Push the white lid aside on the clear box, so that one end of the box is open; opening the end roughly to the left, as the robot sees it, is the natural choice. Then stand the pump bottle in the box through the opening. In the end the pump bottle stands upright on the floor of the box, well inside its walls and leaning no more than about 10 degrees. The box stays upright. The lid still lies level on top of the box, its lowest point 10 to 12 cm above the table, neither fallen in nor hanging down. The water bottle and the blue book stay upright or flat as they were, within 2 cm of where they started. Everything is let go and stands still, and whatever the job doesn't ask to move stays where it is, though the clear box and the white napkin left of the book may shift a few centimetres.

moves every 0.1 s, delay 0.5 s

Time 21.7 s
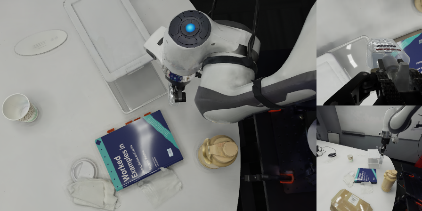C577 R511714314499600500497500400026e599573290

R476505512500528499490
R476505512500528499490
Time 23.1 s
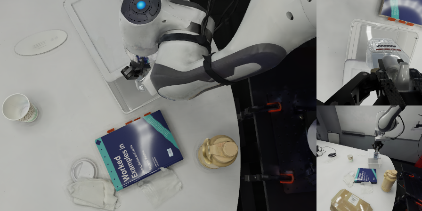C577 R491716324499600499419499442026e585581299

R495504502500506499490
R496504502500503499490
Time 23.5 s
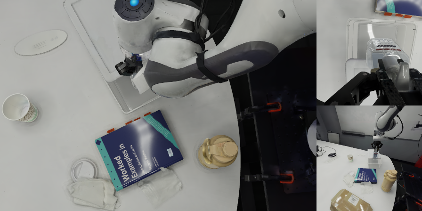C577 R489716325499600500414499449026e584582300

R499503501
R499503500
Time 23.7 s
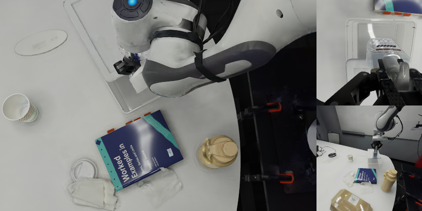C577 R488716326499600500412499452026e583583300

R499503500
R499502500
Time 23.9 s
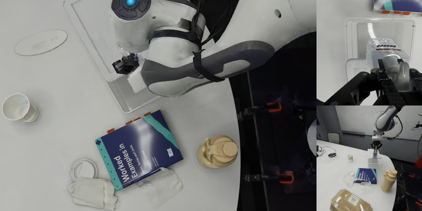C577 R488716326499600500412499453026e583583300

hold
hold
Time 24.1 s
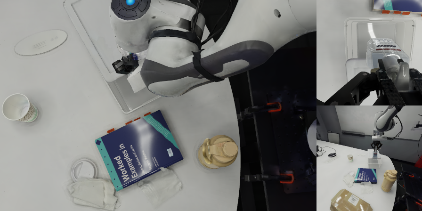C577 R488716326500600500412500453026e582583300

hold
hold
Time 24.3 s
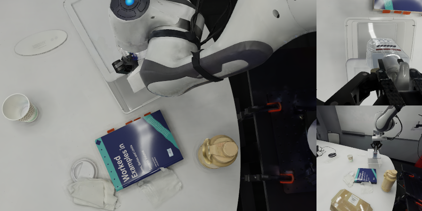C577 R488717326500600500412500453026e582583300

hold
hold
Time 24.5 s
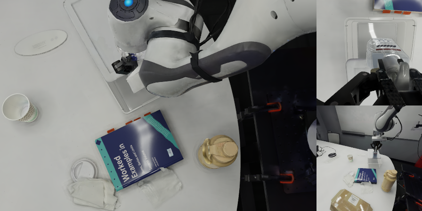C577 R488717326500600500412500453026e582584300

R500507499
R500514499
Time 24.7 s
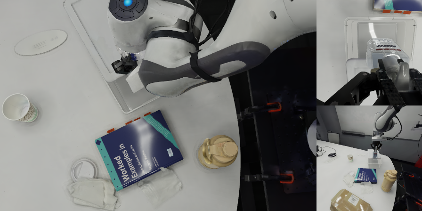C577 R488717326501600500412500453026e581584300

R500528499
R499540499
R497536500
R496540501
R495543503
R494533504502499502490
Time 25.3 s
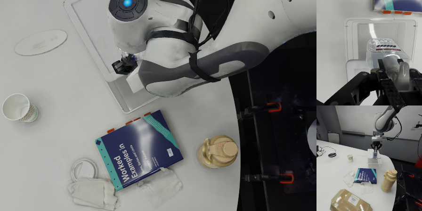C577 R489720326502600499412501453026e580585301

R494537504502499502490
R493540504503499503490
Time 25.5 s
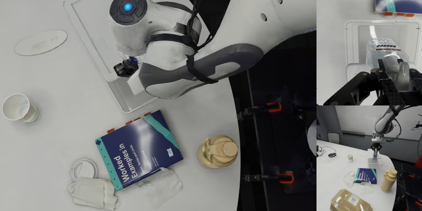C577 R489726325502600498411501454026e577587302

R494532503503499503490
R494532503502499502490
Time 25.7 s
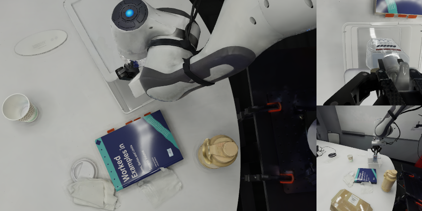C577 R489730325502600498411501454026e575589303

R494530502
R494526503502499503490
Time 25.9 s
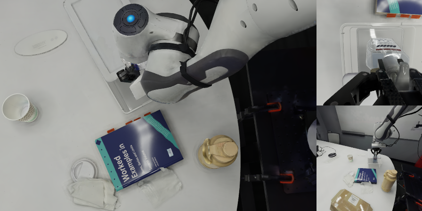C577 R489736325502600498411501454026e573592304

R494524503502499503490
R495520503502499503490
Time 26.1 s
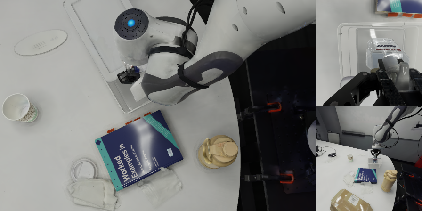C577 R489742325502600498411501454026e569595305

R495516503502499502490
R495512502502499502490
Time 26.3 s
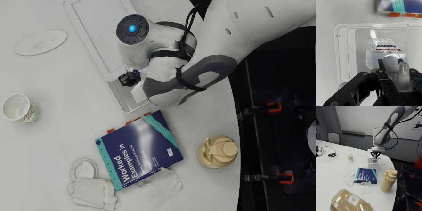C577 R489746325502600498411501454026e567598306

R495509502502499502490
R495506502502499503490
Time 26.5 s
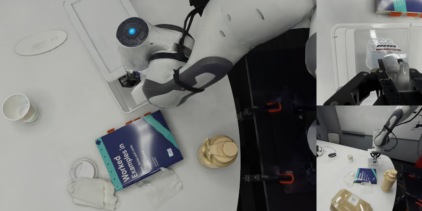C577 R489749325502600498411501454026e566599306

R495504502502499503490
R496503502502499503490
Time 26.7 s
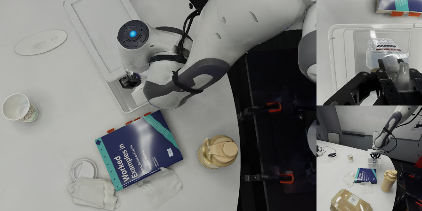C577 R489751325502600498411501454026e565601306

R497503502502499502490
R497503502502499502490
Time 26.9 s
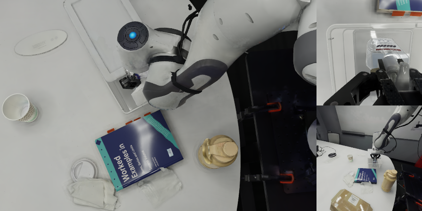C577 R489753325503600498411501454026e564602307

R497503502502499502490
R498503501
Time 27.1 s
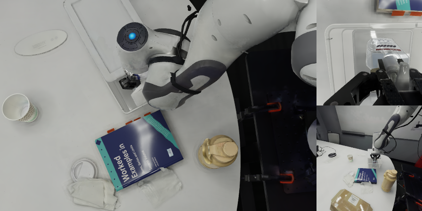C577 R489753325502600498411501454026e564602307

R499503500
R501503500
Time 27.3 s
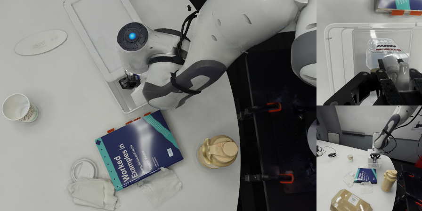C577 R488753325502600499411501454026e564602307

R502503499500500500540
R502502499500500500540
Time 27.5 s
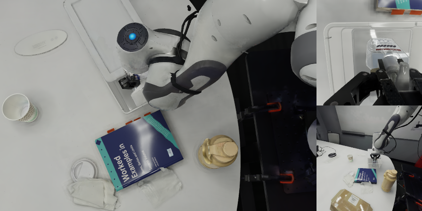C577 R488753326501600500412501453026e564603307

R502502499500500500540
R502502499499500500540
